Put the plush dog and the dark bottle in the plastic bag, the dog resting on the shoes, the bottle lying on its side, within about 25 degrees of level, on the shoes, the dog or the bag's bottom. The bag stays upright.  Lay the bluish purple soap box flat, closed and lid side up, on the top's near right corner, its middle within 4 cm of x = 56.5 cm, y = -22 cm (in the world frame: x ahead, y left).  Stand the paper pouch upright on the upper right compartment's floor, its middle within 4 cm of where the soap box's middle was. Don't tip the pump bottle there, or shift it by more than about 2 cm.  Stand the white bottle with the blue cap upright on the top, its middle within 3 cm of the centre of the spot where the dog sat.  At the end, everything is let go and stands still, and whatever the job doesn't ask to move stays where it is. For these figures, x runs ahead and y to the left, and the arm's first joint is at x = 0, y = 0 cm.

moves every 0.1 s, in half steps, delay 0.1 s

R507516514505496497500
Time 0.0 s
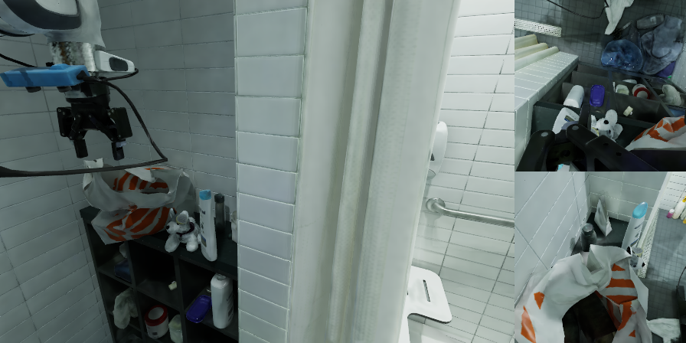C519 R419542374502600497402502522084e394461259

R516532528513494494500
R525552546521488492500
R533564553525484488500
R536564551523484489500
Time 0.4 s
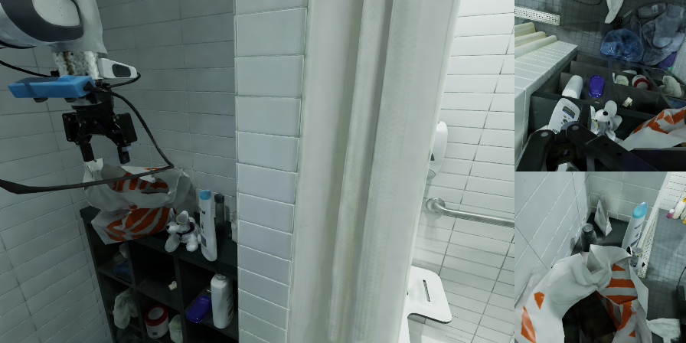C519 R421546378504600504402503520084e394460260

R539566552525482488500
R542566555527482487500
R543566557526480485500
R541570558526480485500
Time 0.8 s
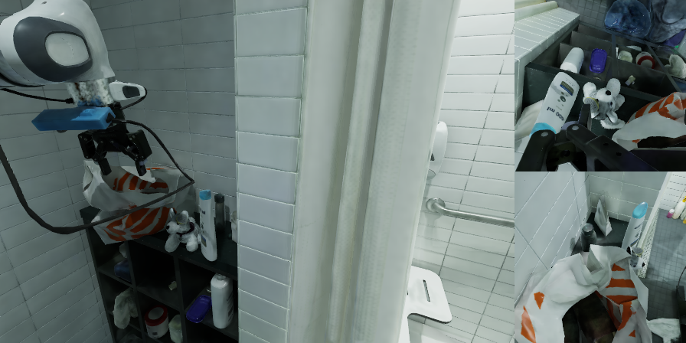C519 R425556387508598518401506514084e395459264

R542570559526480485500
R543570561526482485500
R543574561524484486500
R542576559523484487500
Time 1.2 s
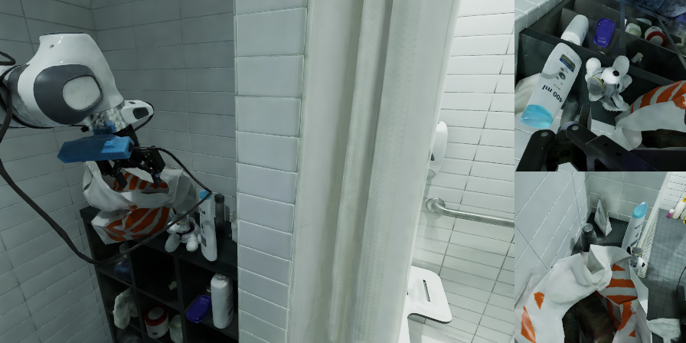C519 R429566396512594532401510507084e398457273

R540578560523486487500
R537578558519488489500
R533572550514492491500
R528564544510492493500
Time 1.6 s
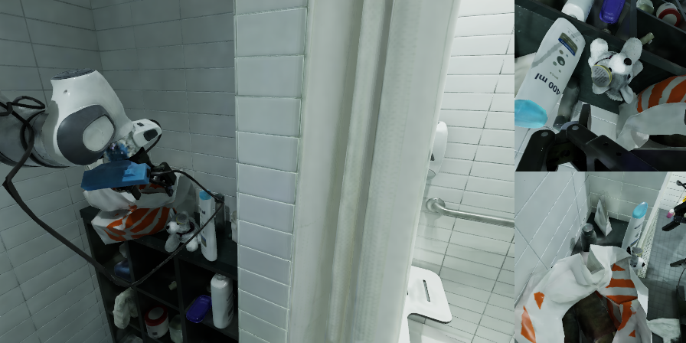C519 R433577404514589544401514503084e401456288

R526550541508494494500
R523534538506494495500
R523524533506496495500
R522518532506496495500
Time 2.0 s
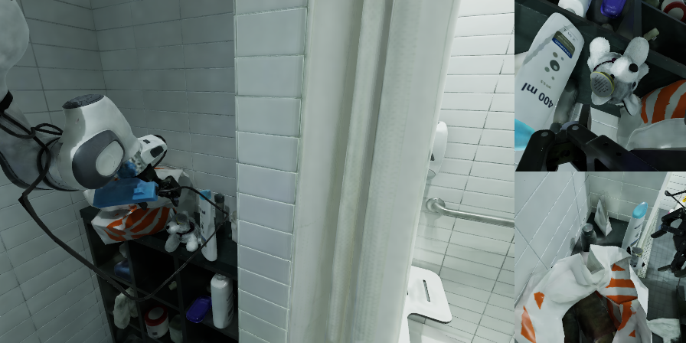C519 R435586408515587547401515503084e404457301

R520514528505496496500
R519514524505496496500
R519512524505496496500
R518512523505496496500
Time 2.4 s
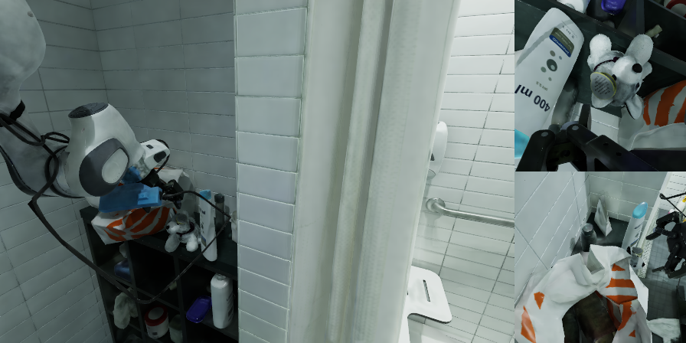C519 R435589410515586548401515503084e405458306

R518512523505496496500
R516508519503496496500
R517502516502498495500
R516498514502496495500
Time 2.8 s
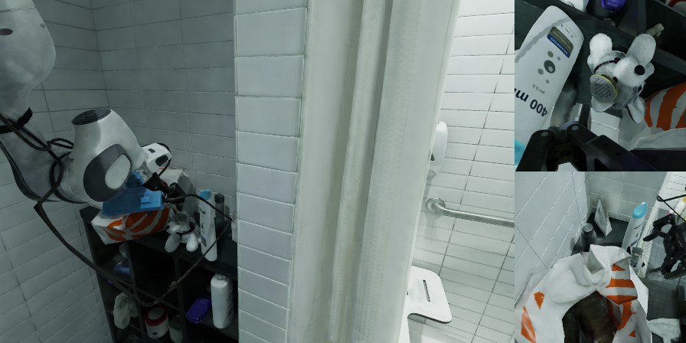C519 R436591411515586549401516503084e406459310

R511494514
R509494514
R508494512
R507496510
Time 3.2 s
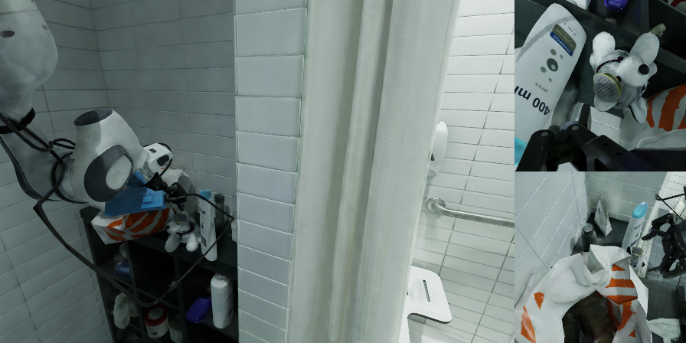C519 R437591412515586549401517502084e406459311

R505498506
R502500504
hold
hold
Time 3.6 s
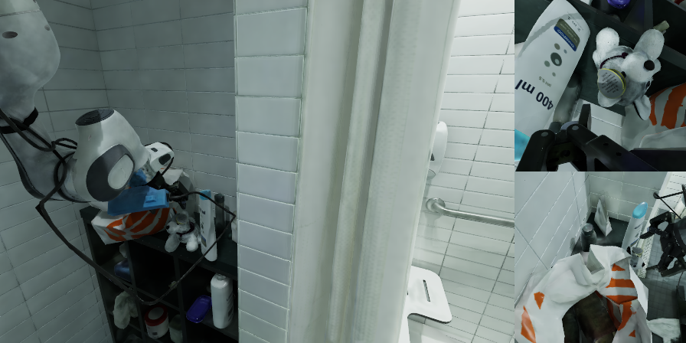C519 R438590413516585550402518501084e407460311

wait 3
R502514508
R505528515
R508544525
R509556531
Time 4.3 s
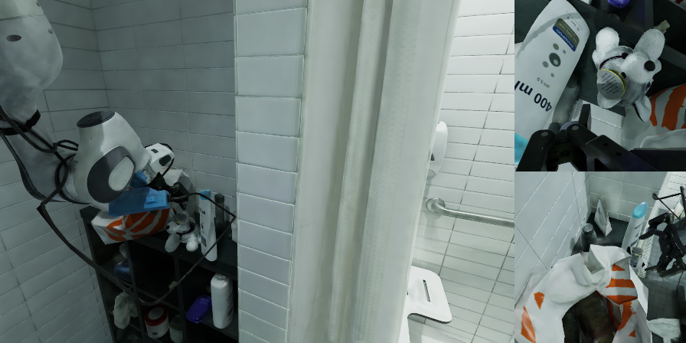C519 R438592414516585550402518501084e407460313

R507546528
R507544528
R506538526
R505534524
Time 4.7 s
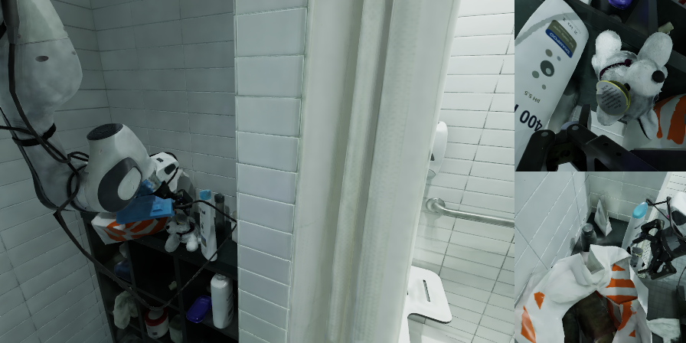C519 R439599417516585550402518501084e409464322

R503526521500500500500
R502524519
R502520517
R501518515
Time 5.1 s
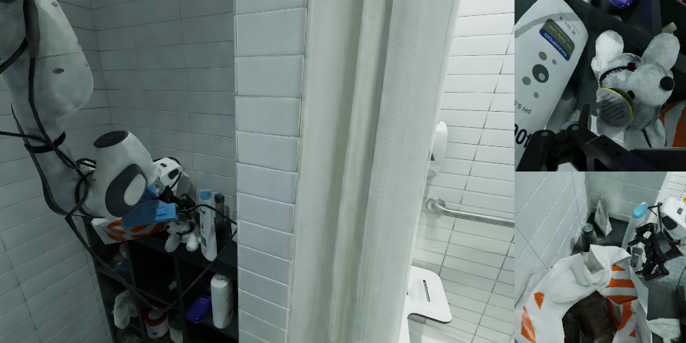C519 R440603419516585550402519500084e410467327

R500518513
R500518513
R502516513
R500512509
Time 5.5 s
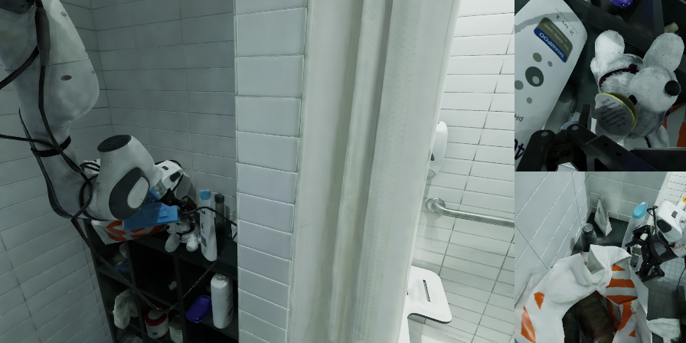C519 R440605421516585550402519500084e410469330

R499506507
R498502505
hold
hold
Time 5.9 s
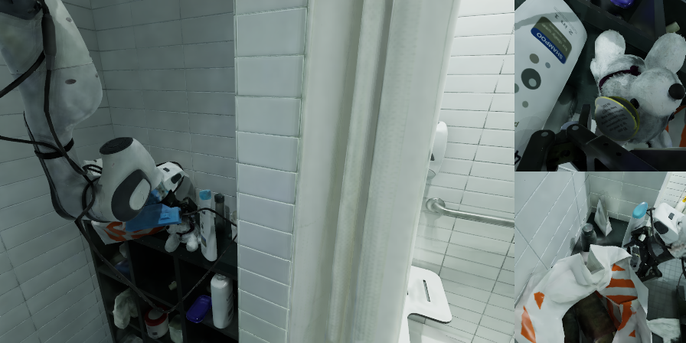C519 R441606422517585550402519500084e411470331

hold
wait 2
R497500499500500500460
R497500499500500500460
R497500499500500500460
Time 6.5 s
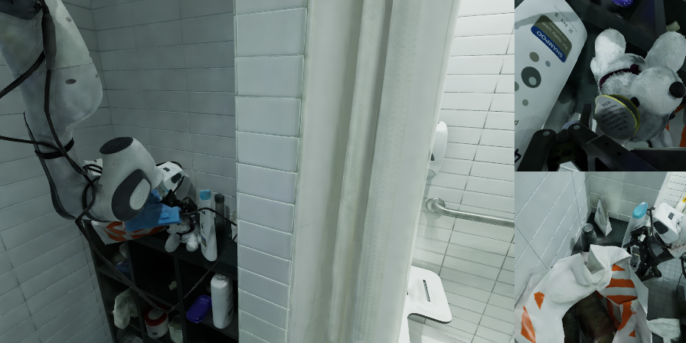C519 R441606422517585550402519500077e411470331

R499500498500500500460
R499502498500500500460
R500504496498500501460
R502504495498500501460
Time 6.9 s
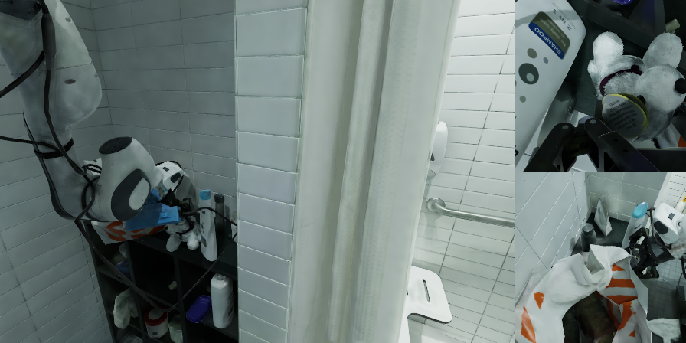C519 R440606423517585551402519500061e411470331

R502504495498500501460
R502504495498500501460
R502504495
R502504495
R502504495
R502504495
R500504496
R500504496
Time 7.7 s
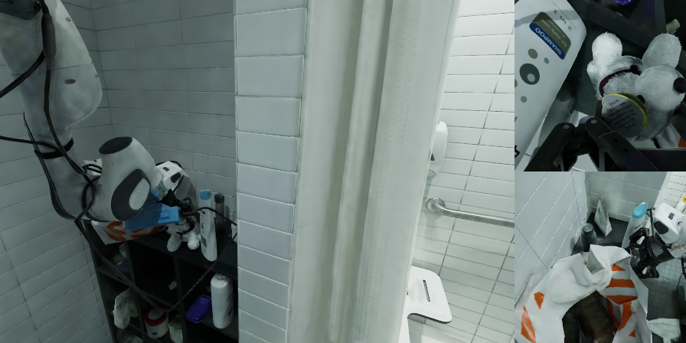C519 R440606423517585551402519500060e411470331

R498504496
R498504496
R498504496
R498504496
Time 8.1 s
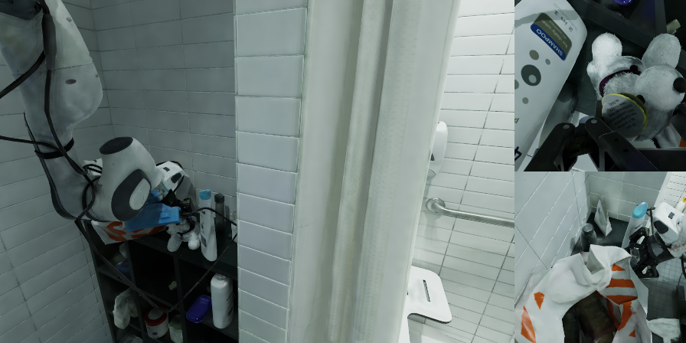C519 R441606422517585551402519501060e411470331

R498504496
R496504497
R494496483495504503490
R491486469492510506490
R487474446487514511490
R483460428484518512490
R480440408480516514460
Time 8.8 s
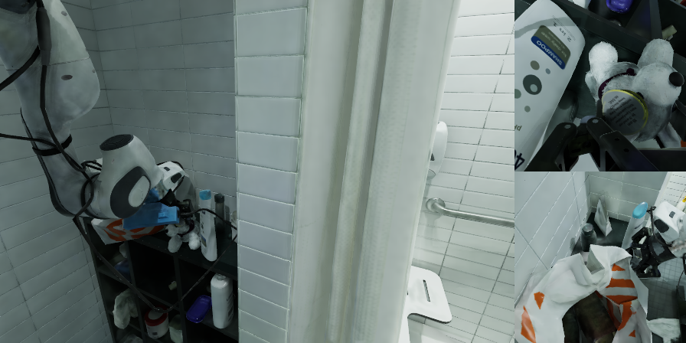C519 R440606419516587546401516503057e410468328

R474422397479514512460
R473406389478512511460
R471394385480510510460
R473376393483504506460
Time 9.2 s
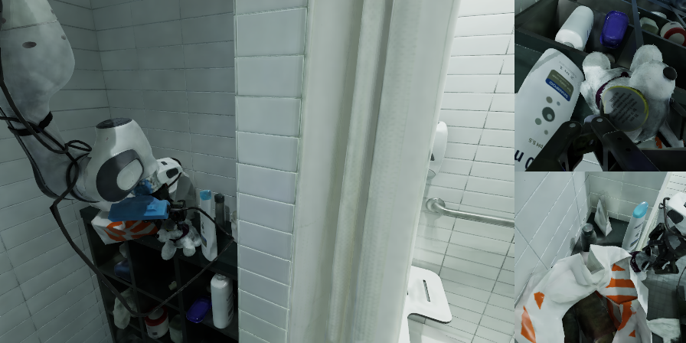C519 R438601405513594531401511508052e408461313

R476362400485500505460
R487344424490492503490
R500330445495482498490
R509324464498474496490
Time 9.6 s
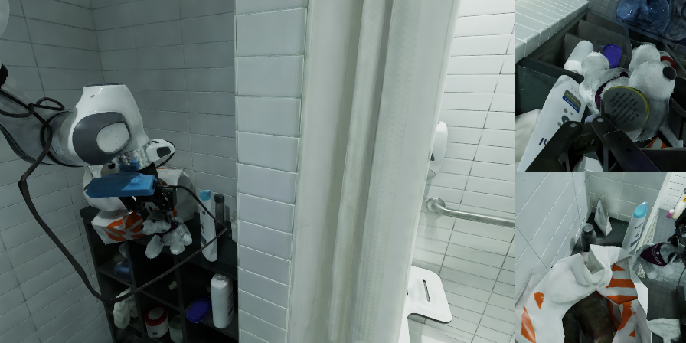C519 R436585392510598519401509507051e401456290

R516322479500470496490e485516356
R520320495502466495490e496518386
R516322506502462495490
R495336536503454496490
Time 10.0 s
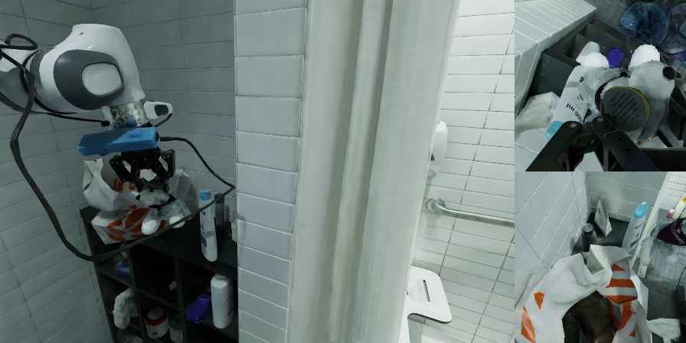C519 R440562387510598517401512494051e398457271

R477348562502448499490
R461386584503450501490
R450420598504456505490
R443448606504460509490
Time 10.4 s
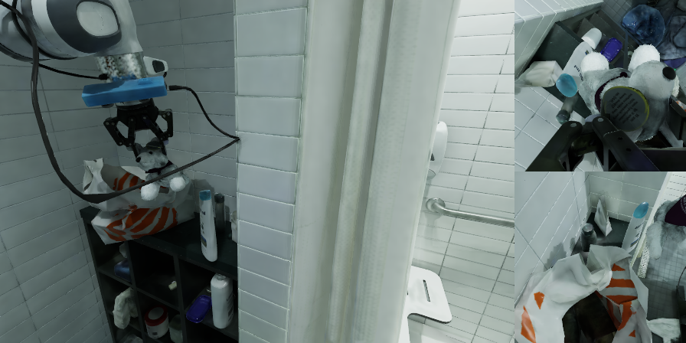C519 R438542392509598518405514472051e399458267

R455470586504470509490
R454478589504472509490
R452478593505472511490
R441476602508470512490
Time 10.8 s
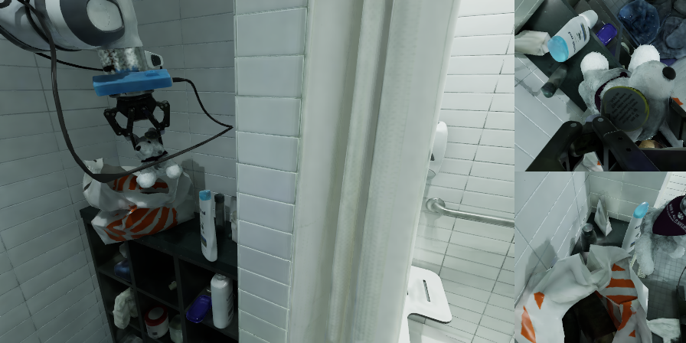C519 R433539402505598519410513458051e401456274

R451474586507476510490
R451476591507474510490
R446474595508472512490
R440472605508470512490
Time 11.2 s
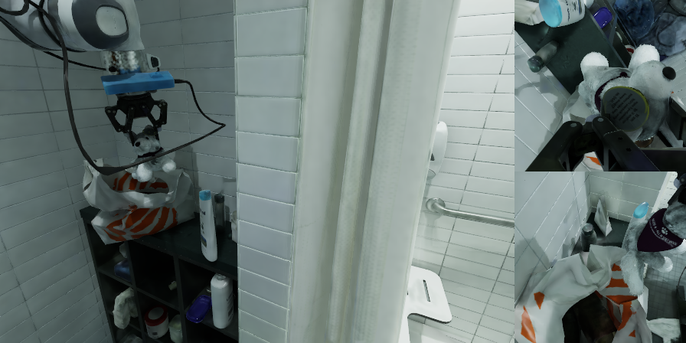C519 R427539411500598520415510448051e403456282

R452474588509476509490
R448474590507474510490
R445474593507472510490
R439472603508470512490
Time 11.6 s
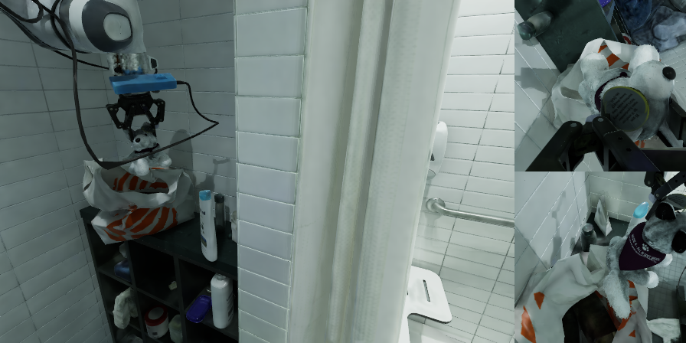C519 R421539421495598521421509439051e403456291

R449472587509476509490
R448474590509476509490
R445476593507472510490
R436474602507470510490
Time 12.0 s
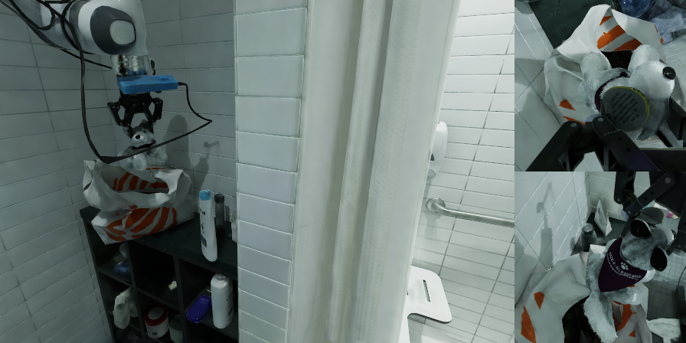C519 R415538431490597521429508430051e402457300

R448474585508476507490
R447492588508476507490
R445506587508476507490
R443514588509474509490
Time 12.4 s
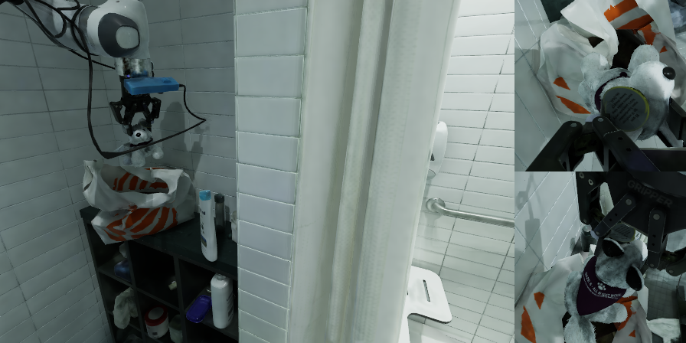C519 R409539441485597520437507423051e402459310

R449536578508480507490
R457552568508484507490
R465552557509488505490
R471556550511492504490
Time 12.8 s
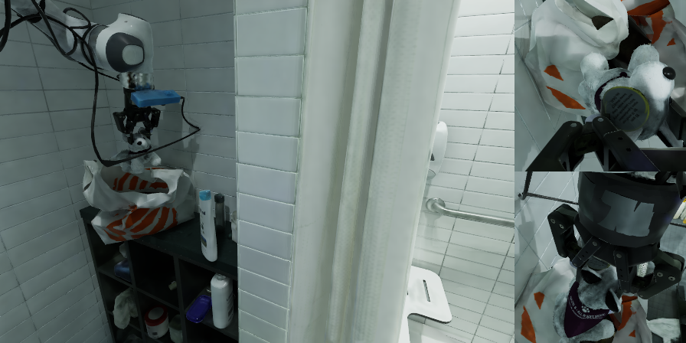C519 R405548447481597518443504418051e401462319

R474560544511494504490
R476552538512496505490
R479558539512498505490
R483560542512498503490
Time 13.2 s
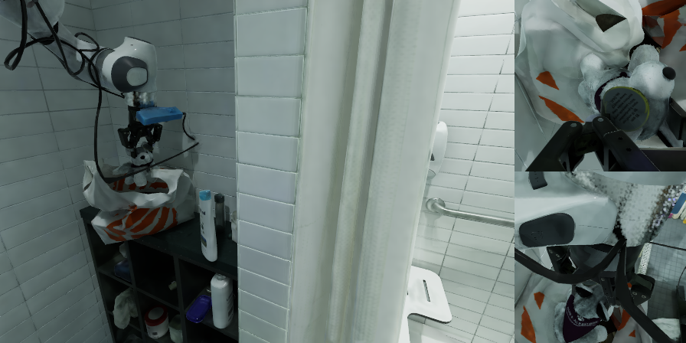C519 R404560450481597517445503417051e401465325

R483546539512498503490
R485538547512498503490
R488526553512498503490
R490518558512498503490
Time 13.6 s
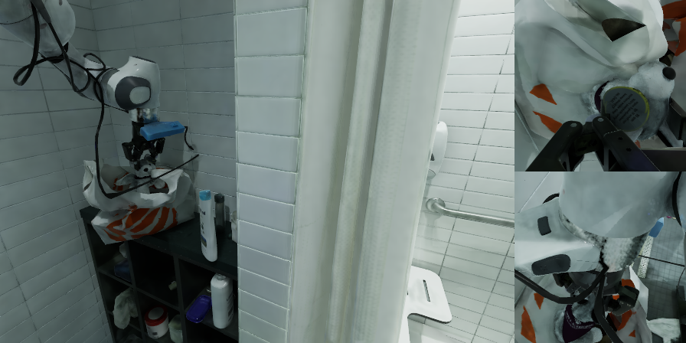C519 R404571453481597517445503417051e400469331

R490508558512498503490
R490500561512498505490
R489496559512498505490
R487492555512498503490
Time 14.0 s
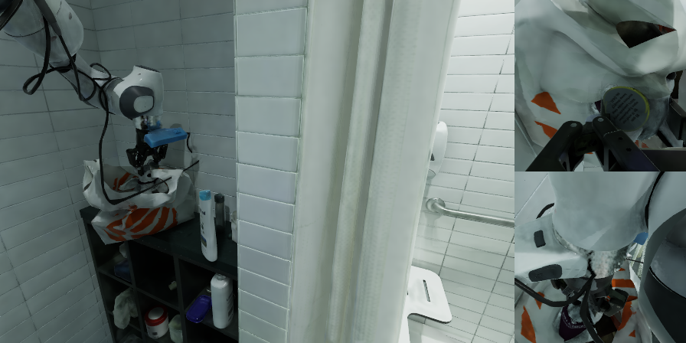C519 R405576456481597517445504417051e400471335

R486492554512498503490
R485490552511498504490
R485490552511498504490
R486488549511498504490
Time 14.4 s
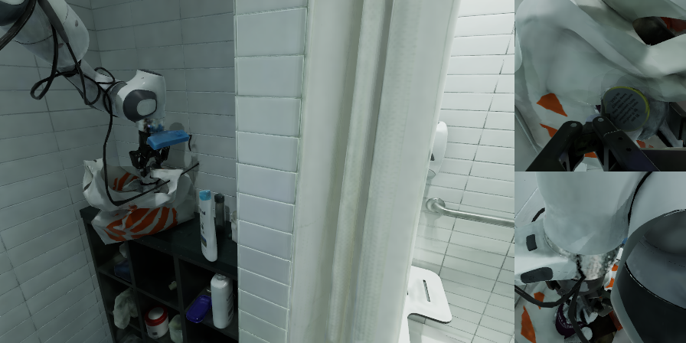C519 R405578459481597517445504417051e401474337

R485486543511498504490
R483482539511498504490
R482478536512498505490
R481476534512498505490
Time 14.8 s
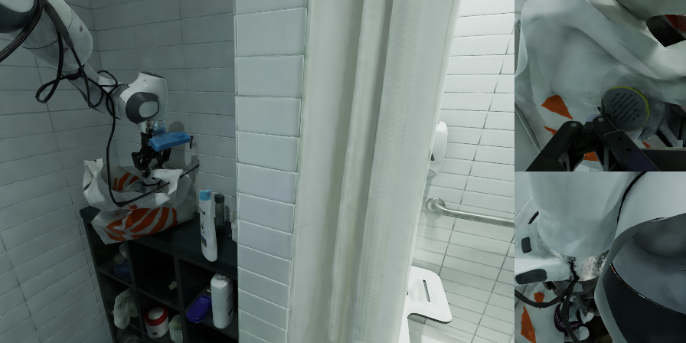C519 R406580460481597517445504417051e401475339

R482476531511498504490
R482476531511498504490
R484480528510498502490
R489488519507498501490
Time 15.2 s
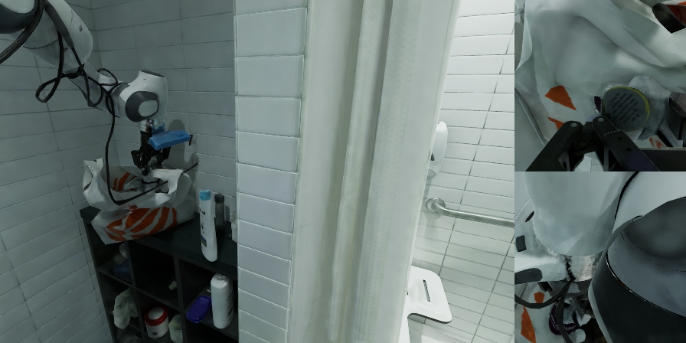C519 R405578463479596519445505416050e401475339

R495494512
R497498508
R497500504
hold
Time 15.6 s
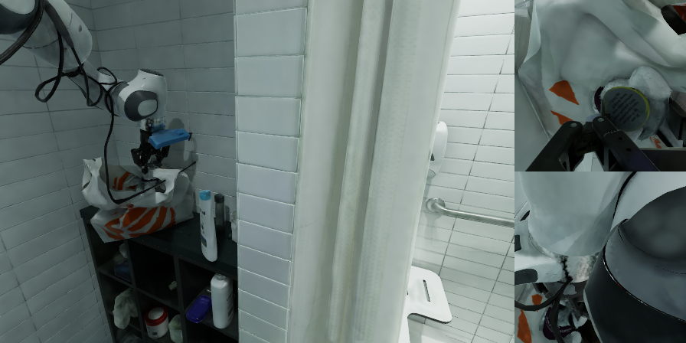C519 R404577464479595521446507416050e401475339

hold
hold
hold
hold
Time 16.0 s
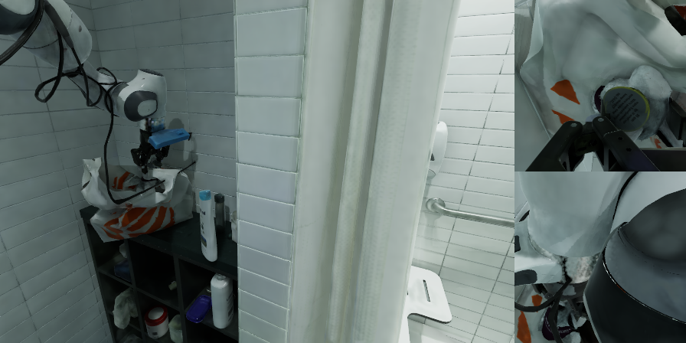C519 R404577465479595522446507416050e401475340

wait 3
R503504496496502502490
R503506496493500504490
R504510494491500504490
R505510493487500504490
R508510489485500505490
R510510488485500505490
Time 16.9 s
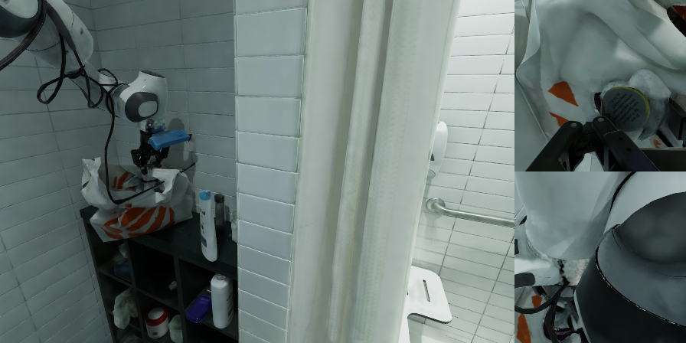C519 R403578465478595520446505416050e401476341

R514512487483500506490
R513512485483502506490
R513514485485502505490
R512516488487502504490
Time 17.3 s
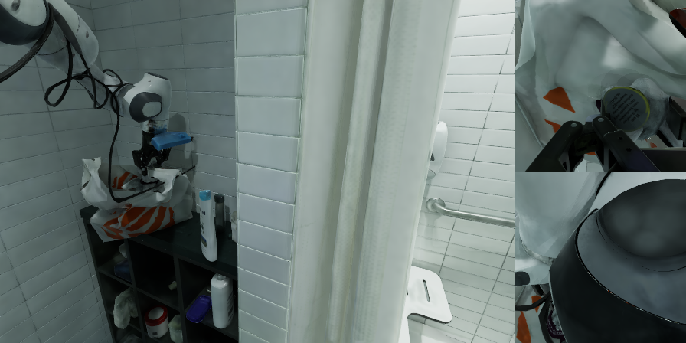C519 R403580464476596515447500415050e401478343

R509516487488502503490
R509516487490502503490
R509518487492502502490
R509516487492502502490
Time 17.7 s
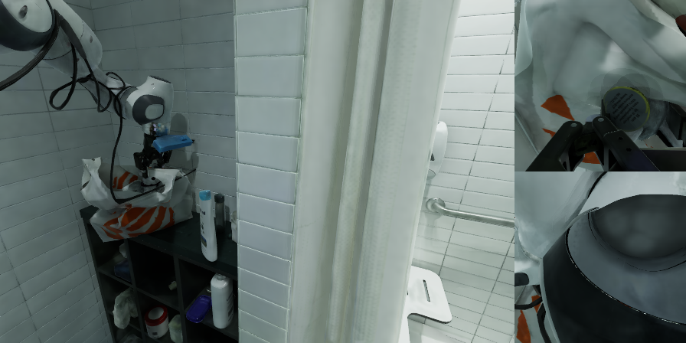C519 R404582464475596513447498415050e402480344

R509520487492502502490
R500500500500500500490
hold
hold
R501502497
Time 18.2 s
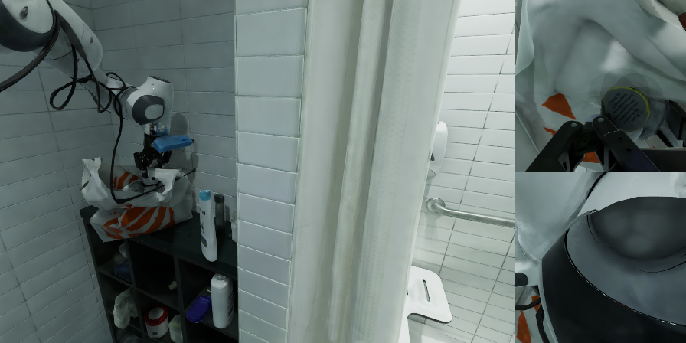C519 R403582465475596514447498415050e402480345

R502504495
R502504495
R504502494
R505502496
R505502496
R505502496
R502502495
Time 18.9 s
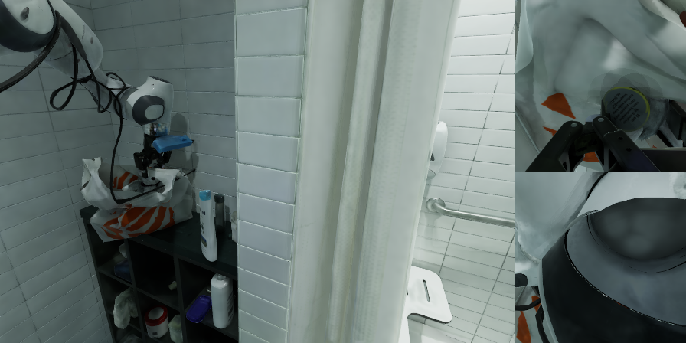C519 R403582465475596514447498415050e402480345

R502502495
R502502495
R502502495
R502502495499500498534
R502502495499500498534
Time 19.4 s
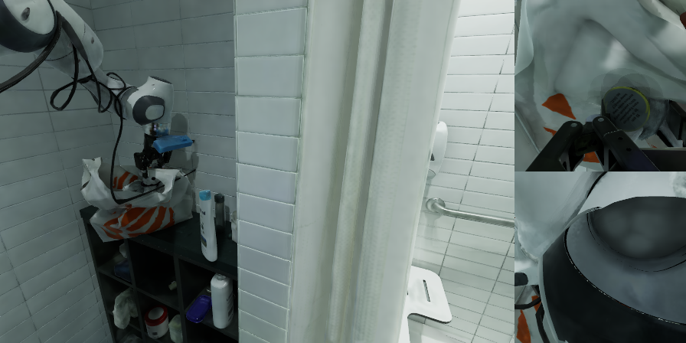C519 R403582465474596514447498415050e402480345

R502502495499500498534
R500500496499500498526
R501498497500500500517
R499498498500500500508
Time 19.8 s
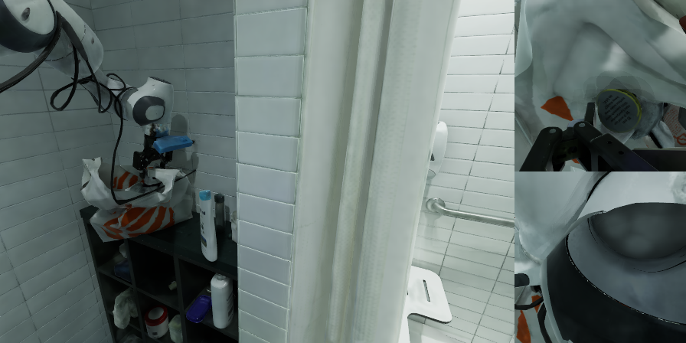C519 R404583465475596513447498415080e402480345

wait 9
R506474495
R512452492
R518422487500504500500
R522402481498508501500
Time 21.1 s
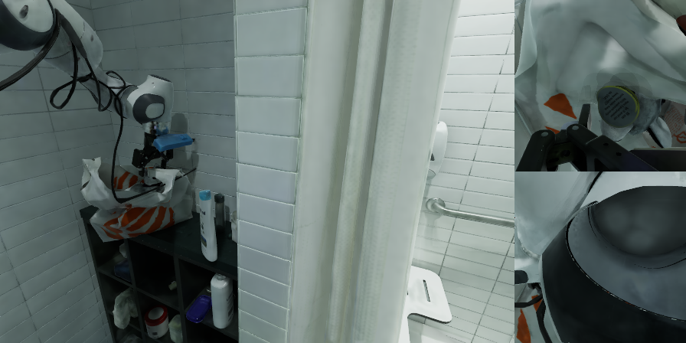C519 R404580465475596514447498415084e402479343

R515406475497522499500
R508422471496534500500
R499444467495544498500
R494462465494550496500
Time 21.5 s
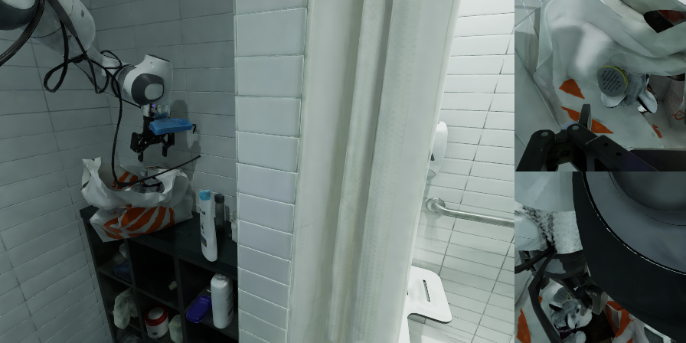C519 R407566463477596516437498422084e403474338

R491470467494552496500
R489472472497554495500
R491472473497554495500
R493470472499554494500
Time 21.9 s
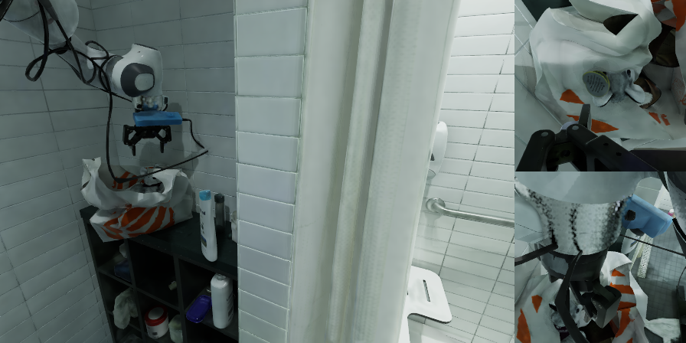C519 R405561458482597518419496442084e400469332

R494468474500556496500
R494466474500556496500
R494466474500556496500
R495466476498554496500
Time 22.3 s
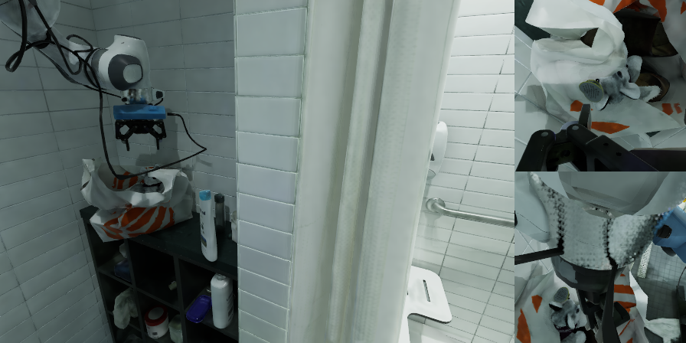C519 R404557455490598520406497467084e398466326

R504468471498554496500
R513472467499554498500
R532476456497556499500
R547480446497554499500
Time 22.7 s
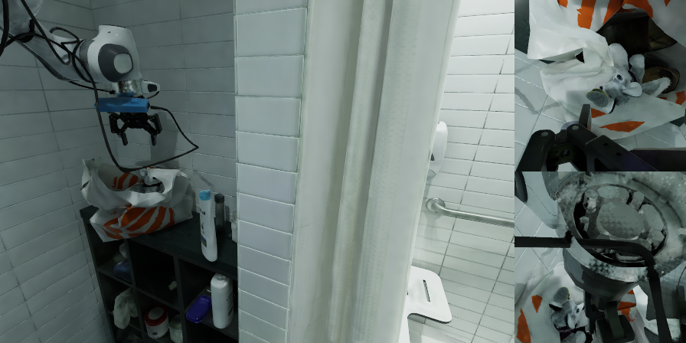C519 R404552451498598520400499494084e398463321

R563484438496552500500
R571488432495548503500
R560492440495538503500
R561492437495538504500
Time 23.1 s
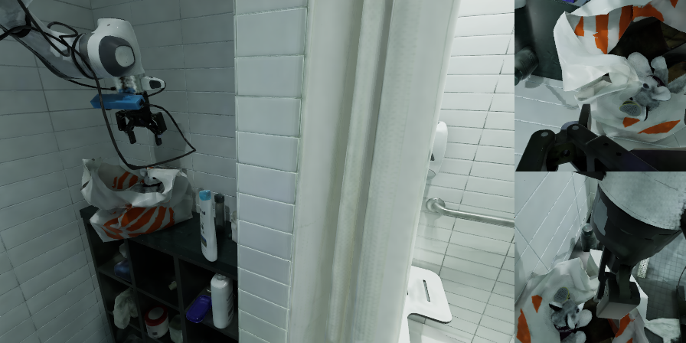C519 R413550444503598519402499521084e399461315

R562492436495538503500
R559494442496534502500
R562492441495536503500
R568492438495538504500
